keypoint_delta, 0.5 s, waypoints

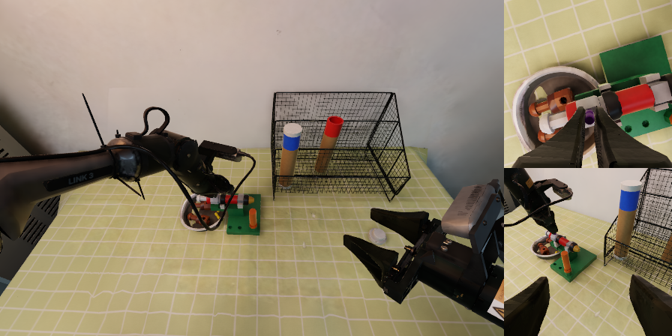R 171 310 159, -59 36 72, 79 4 62, 69. L -112 442 335, 11 95 30, 94 0 -34, 7. Camera 548, -2 73 69, 100 2 0

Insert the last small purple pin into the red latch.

R500500500497500497504500503 L500503499493500502506500498
